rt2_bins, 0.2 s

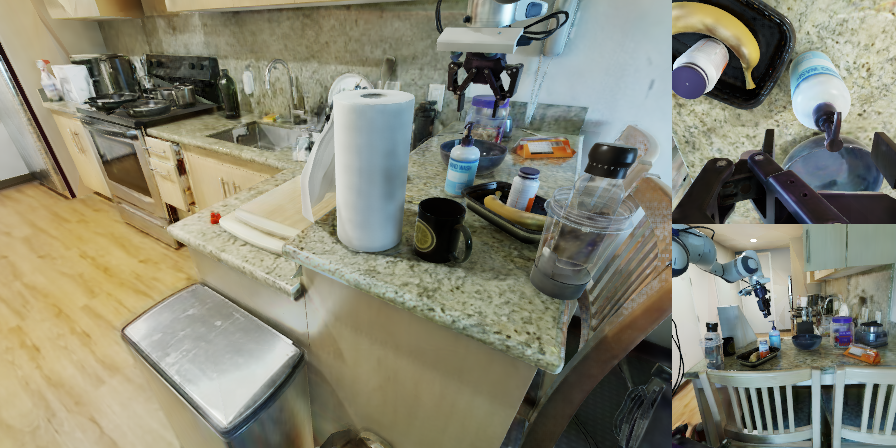R 669 -101 215, 6 -19 -98, 98 21 2, 72. Camera 266 594 381, 69 -51 -52, -60 -80 -2

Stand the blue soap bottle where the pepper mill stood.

0 132 124 129 128 128 128 46
